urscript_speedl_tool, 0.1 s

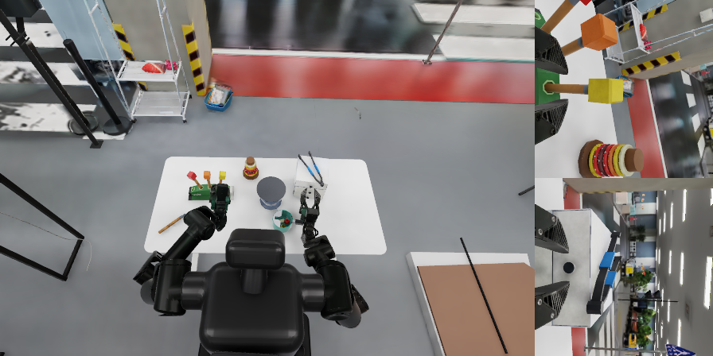R 246 1202 728, 14 1 99, 99 0 -14, 35. L -208 1192 738, -12 43 90, 98 21 4, 31. Camera 1339, 2 83 55, 100 -2 0

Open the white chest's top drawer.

speedl(in_tool([-0.001, 0.001, 0.021, 0.00, 0.00, 0.00]), a=5) # right
rq_move(160) # right
speedl(in_tool([0.000, 0.000, 0.000, 0.00, 0.00, 0.00]), a=5) # left
rq_move(171) # left
